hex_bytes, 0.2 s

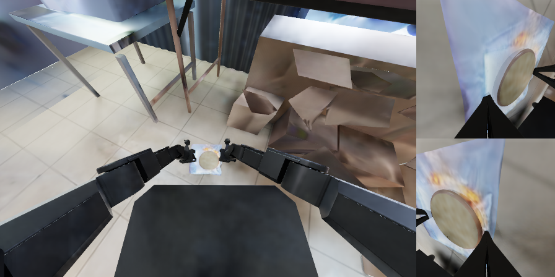R 79 744 271, -42 91 0, 91 42 0, 0. L -82 749 271, 57 82 -1, 82 -57 0, 0. Base. Camera 30, 0 87 50, 100 0 0

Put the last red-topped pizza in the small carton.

8028078167FF800807FFF8067FB828800800800FFF800800800
